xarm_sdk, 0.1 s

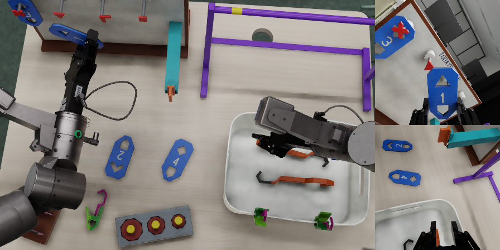R 377 -115 126, 29 58 -76, 95 -28 15, 25. L 485 213 229, 100 -8 1, -5 -53 85, 44. Camera 124 9 975, 28 2 -96, 7 -100 0
right.set_servo_cartesian([376.9, -115.3, 126.1, 168.6, -38.9, 80.8])
right.set_gripper_position(305)
left.set_servo_cartesian([484.7, 212.9, 229.2, 89.2, -32.0, 86.0])
left.set_gripper_position(529)

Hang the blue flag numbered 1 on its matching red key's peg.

right.set_servo_cartesian([367.4, -142.1, 110.2, 168.9, -31.8, 80.1])
right.set_gripper_position(308)
left.set_servo_cartesian([486.8, 216.1, 226.8, 89.1, -31.1, 87.5])
left.set_gripper_position(393)
